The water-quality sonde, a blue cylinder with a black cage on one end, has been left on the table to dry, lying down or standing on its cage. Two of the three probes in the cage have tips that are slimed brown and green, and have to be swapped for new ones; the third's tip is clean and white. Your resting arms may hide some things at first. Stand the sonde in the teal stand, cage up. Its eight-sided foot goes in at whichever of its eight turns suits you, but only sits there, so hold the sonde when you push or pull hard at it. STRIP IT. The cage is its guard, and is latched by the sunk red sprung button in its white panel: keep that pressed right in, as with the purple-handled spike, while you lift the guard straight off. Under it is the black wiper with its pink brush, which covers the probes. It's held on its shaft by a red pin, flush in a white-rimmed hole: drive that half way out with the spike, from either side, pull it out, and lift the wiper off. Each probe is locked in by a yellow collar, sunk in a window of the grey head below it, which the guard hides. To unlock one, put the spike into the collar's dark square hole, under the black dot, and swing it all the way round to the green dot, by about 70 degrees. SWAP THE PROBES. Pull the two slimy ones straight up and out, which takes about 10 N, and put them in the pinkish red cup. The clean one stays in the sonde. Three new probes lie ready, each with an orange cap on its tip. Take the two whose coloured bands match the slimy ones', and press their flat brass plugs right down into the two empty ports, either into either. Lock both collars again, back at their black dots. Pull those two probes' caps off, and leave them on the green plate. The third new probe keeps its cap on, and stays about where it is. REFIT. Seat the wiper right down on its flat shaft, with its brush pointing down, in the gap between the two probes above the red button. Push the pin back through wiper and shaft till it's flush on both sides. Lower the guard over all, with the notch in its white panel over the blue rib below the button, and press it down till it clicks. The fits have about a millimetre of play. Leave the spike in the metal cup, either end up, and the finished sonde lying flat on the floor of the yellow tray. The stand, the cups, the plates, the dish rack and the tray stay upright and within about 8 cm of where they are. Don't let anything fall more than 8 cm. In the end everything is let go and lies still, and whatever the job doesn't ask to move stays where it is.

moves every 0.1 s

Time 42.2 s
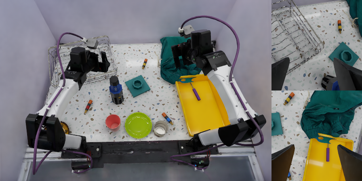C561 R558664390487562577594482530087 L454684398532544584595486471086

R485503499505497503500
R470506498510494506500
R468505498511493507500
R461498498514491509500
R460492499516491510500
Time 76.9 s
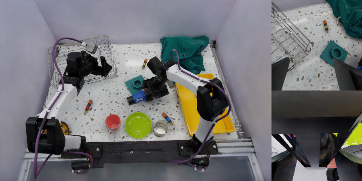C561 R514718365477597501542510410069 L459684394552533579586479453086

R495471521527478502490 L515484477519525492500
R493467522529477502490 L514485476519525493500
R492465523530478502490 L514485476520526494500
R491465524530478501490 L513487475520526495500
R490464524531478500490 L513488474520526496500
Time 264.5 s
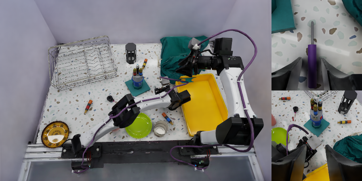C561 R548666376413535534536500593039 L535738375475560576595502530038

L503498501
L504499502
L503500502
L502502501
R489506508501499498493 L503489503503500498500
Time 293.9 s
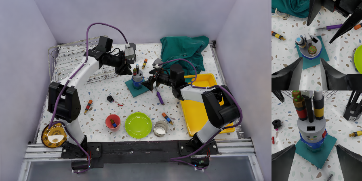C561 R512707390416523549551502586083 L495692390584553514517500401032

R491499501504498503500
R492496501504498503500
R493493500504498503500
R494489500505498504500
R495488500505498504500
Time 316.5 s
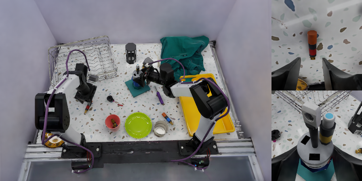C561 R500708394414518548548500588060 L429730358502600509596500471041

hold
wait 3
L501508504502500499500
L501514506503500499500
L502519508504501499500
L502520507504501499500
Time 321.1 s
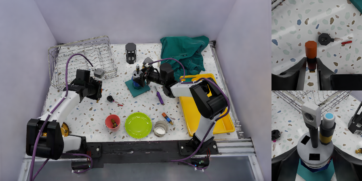C561 R500708394414518548548500588060 L449719368530579553592490463018

L539462527527505481490
L539460528527506481490
L539458528527507481490
L539456526528509481490
L539454525528509480490
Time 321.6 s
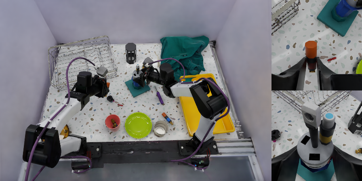C561 R500708394414518548548500588060 L461712373547558567586486452018

L539451524529510480490
L540448523529511480490
L540447521529512481490
L539449520528513481490
L538453517527513482490
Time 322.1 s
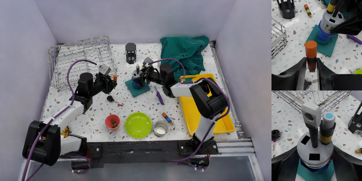C561 R500708394414518548548500588060 L473702379564530571577486437018

L537454515527514482490
L537452513527515482490
L536451511527515482490
L533453509525515483490
L530455507523513485490
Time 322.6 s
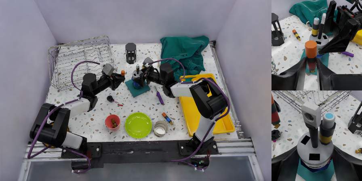C561 R500708394414518548548500588060 L483696383576508564565490425018

L526456505521512487490
L519458505518508489490
L516461507516506491490
L513467509513504492490
L513473509510504493490
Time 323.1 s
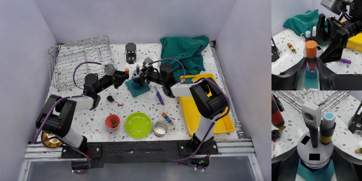C561 R500708394414518548548500588060 L489692385582494556556496417018

L513478510509504494490
L512479509508504494490
L512479510508503494490
L511478508507503494490
L509477507507502494490
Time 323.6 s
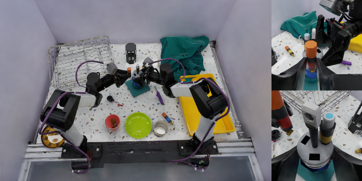C561 R500708394414518548548500588060 L492693387584492553553496415018

L507477505507501495490
L505478505507501495490
L505479505506501495490
L505479505506500496490
L504482505505500496490
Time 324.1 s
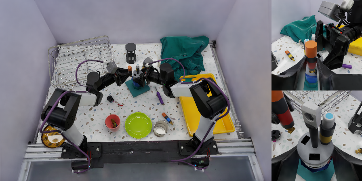C561 R500708394414518548548500588060 L493689387585488552552498415018

L502488503503500497490
L500494502
L499499502
L499502501
L499502501
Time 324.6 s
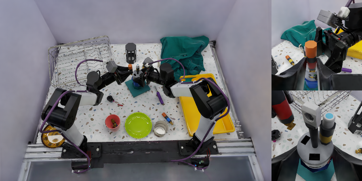C561 R500708394414518548548500588060 L494686388585485551551499414018

L499502501
L499502501
L499502501
L499502500
hold
L505503503500500502490
L509504505
L512505507500500503490
L512506506500500504490
L509506506501500504490
L506508505501499503490
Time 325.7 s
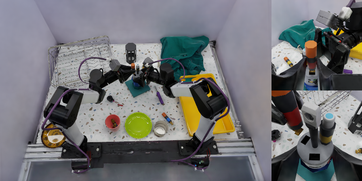C561 R500708394414518548548500588060 L497687389586486549550500413018

L504511504
L504513502500500502490
L503509501
L502503501
L501498500503499500490
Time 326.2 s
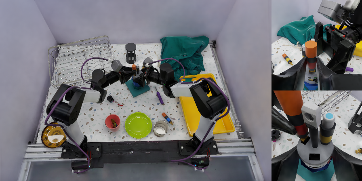C561 R500708394414518548548500588060 L498691390586489549550498413018

L501496499503499500490
L501497499503499500490
L501496500503499500490
L500497500503499500490
L499498500
hold
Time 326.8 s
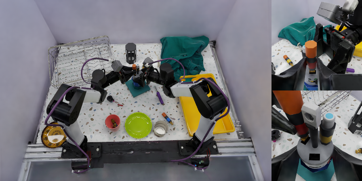C561 R500708394414518548548500588060 L499690391586487550550501413018

hold
hold
hold
L500501499
L500502499
L500502499
L500501499
hold
L500501499
L500502499
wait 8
L500501499
L501502499501500500490
L501505499
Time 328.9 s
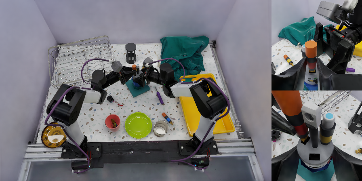C561 R500708394414518548548500588060 L499691390586488550550501413018

L501507500
L500508501500500500490
L500509502
L500507502
L500506502
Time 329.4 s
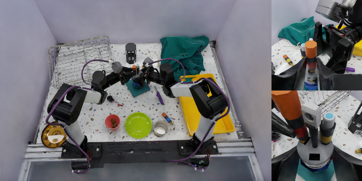C561 R500708394414518548548500588060 L499692390586487550550501413018

L500506501
L500506501
L500505501
L500504501
L500504500
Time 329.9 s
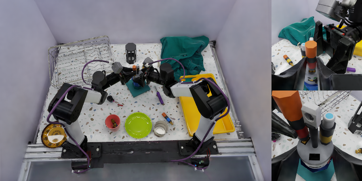C561 R500708394414518548548500588060 L499692390586487550550501414018

L500503500
L499503500
L500503500
L500503500
L500503500
L499503500
L499503501
L499503500
L500502500
L500503500
L500502500
L500502500
L500502500
L500502500
L500502500
L500502500
L500502500
L501506501
L502510502500500500490
L501519501497500501490
L500526500494500503490
L499525497492501503490
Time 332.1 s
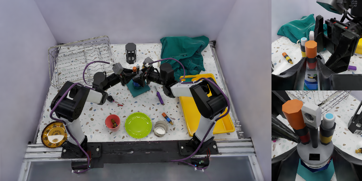C561 R500708394414518548548500587060 L499696391586488550550501413018

L499533495488501505490
L499541494485501506490
L499547492483501508490
L498554491480501509490
L497561490477501510490
L497560491478501510490
L497559491478501509490
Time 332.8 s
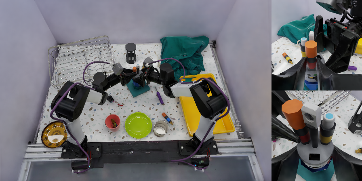C561 R500708394414518548548500587060 L499696391586487550550501413018

L497558491478501509490
L498558491478501509490
L499539494486501506490
L499520497493500503490
L500510499497500502490
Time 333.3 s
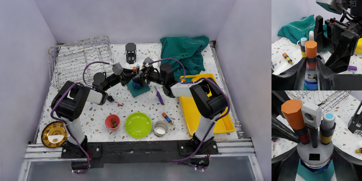C561 R500708394414518548548500587060 L499696391586487550550501413018

L501499502500500500490
hold
L500501502
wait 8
R500500500499501500527 L501501501500500500515
R500500500499501500527 L501501501500500500515
R500500500499500500526 L501501501500500500514
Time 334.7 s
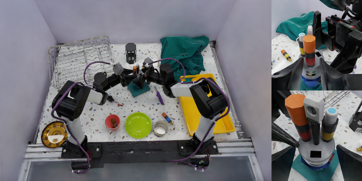C561 R500710394414520547548501587084 L499699391586490550550499414031

R499496502 L500491501503500499500
R498492503503500502500 L500487501504500498500
R498491503504500502500 L500487500504500498500
R498491503504500502500 L500488500504500498500
R510490494502500501500 L494486495504501498500
R522490485500499501500 L487485490504502498500
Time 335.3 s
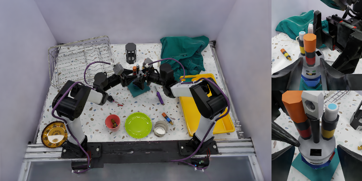C561 R501711393414522547548502588086 L499699391586490550550499413031

R527490481 L485485487504502498500
R532491477495500498500 L478486484504501498500
R533499474490501496500 L475489484503500498500
R527506477488501495500 L479491486503500499500
R525514476483503492500 L485491490503500499500
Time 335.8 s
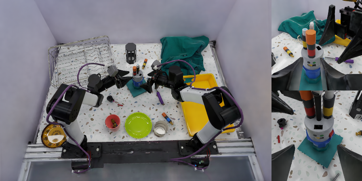C561 R511708386415524547550505587086 L493697387586490550550499413031

R521519476479504489500 L492491493503500498500
R521522471476505487500 L495495494
R523518471476506486500 L495497495
R524514473476507485500 L495497495
R523511475477508484500 L495497495
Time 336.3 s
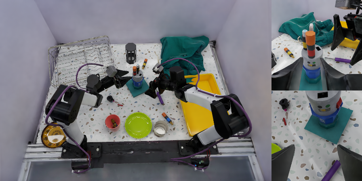C561 R518714376423548541555519581086 L492696386586489550550500413031

R523508475478507484460 L496497496
R522509472478507483460 L498495498
R521509470478506482460 L499494499
R521508469478506482486 L500496500
R521507469479506481490
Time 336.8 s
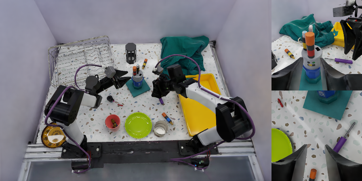C561 R524717369435568534564525573036 L491695386586487549550501413031

R522507468479506481500
R522508468479506480500 L500502500
R522509468479506479500 L500502500
R522510468479505478500 L500502500
R523510467479505477500 L500502500
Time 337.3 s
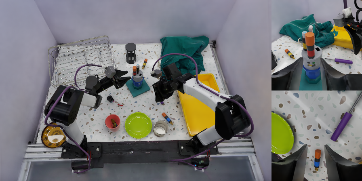C561 R531720360455587519573523565035 L491694386586486549550501413031

R523509467480505477500 L500502500
R524508468481504477500 L500502500
R524508468482504476500 L500502500
R524507468482503475500 L500502500
R524506468483503475500
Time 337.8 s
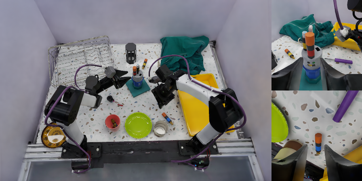C561 R536724352478598502578516560035 L491694386586487549550501413031

R524504469484503475500
R521500476488503480500
R519499478489502482500
R518498480490501483500
R516498481490501483500
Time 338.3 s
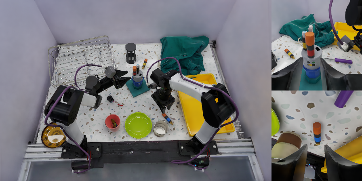C561 R540727346496600491581508558034 L491695386586487549550501413031

R514498483492501485500
R513497484493501487500
R512497485493500488500
R511498485493500488500
R510499485492499487500
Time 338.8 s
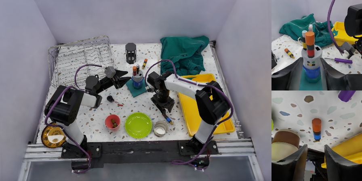C561 R542728343505599486581504559034 L491695386586487549550501413031

R509498487493499489500
R509495489495500491500
R509493491496501492500
R509491492497501493500
R509491492497501493500
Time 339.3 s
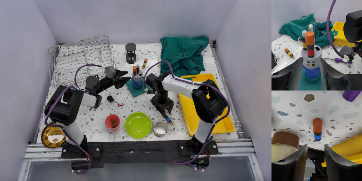C561 R542730341510598483580502560034 L491695386586487549550501413031

R508492493497501494500
R508492493497501494500
R507493493497500495500
R507494493497500495500
R505497494497500497500
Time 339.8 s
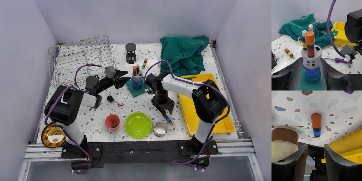C561 R543728340514597482580500559034 L491695386586487549550501413031

R504498497
R502500499
hold
hold
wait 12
R497511503502499501500
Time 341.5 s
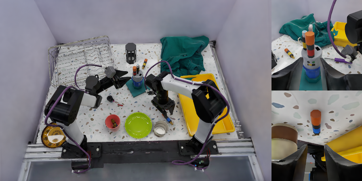C561 R544728339516597480580499559034 L491695386586487549550501413031

R496519505503498501500
R497525505503498502500
R500526503
R501521501501498500500
R502517499
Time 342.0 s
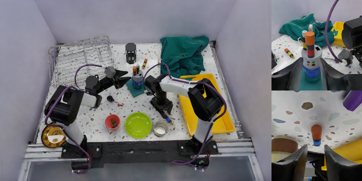C561 R542734342513598484580500560034 L491695386586487549550501413031

R505515495499499499500
R508514492498499497500
R509513491497499497500
R509513491497499497500
R509512490497499497500
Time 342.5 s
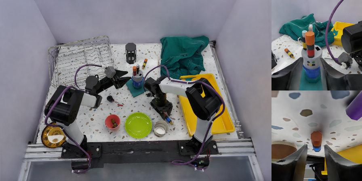C561 R543738341513598483580499560034 L491695386586487549550501413031

R508510492497499497500
R507507493498499497500
R506505494498499498500
R506504494
R506503494
